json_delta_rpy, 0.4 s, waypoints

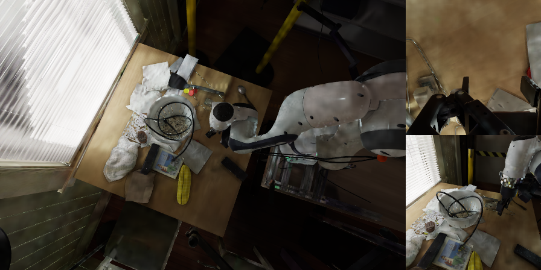R 435 66 137, -1 -2 -100, 44 90 -2, 65. Camera 453 272 1101, 4 -16 -99, -95 -31 1

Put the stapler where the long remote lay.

{"arm": {"position": {"x": 36.8, "y": -153.8, "z": -38.1}, "rotation": {"roll": 0.9, "pitch": -0.3, "yaw": 14.3}}}
